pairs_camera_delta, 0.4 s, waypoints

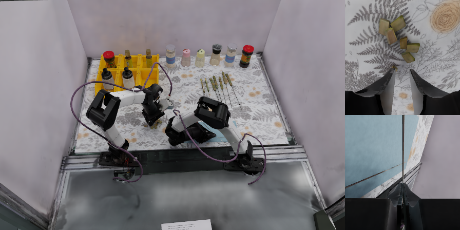R 205 98 1320, 75 -13 64, 35 -75 -57, 1. L -114 39 1372, 22 49 85, 45 72 -53, 22. Camera 1155, 0 -61 -79

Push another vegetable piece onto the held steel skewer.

R: position x=+0 y=+0 z=+0 rotation rx=-0.1 ry=+0.0 rz=+0.1 grip=-1 | L: position x=-22 y=+1 z=+4 rotation rx=-1.1 ry=+21.7 rz=+27.9 grip=+1
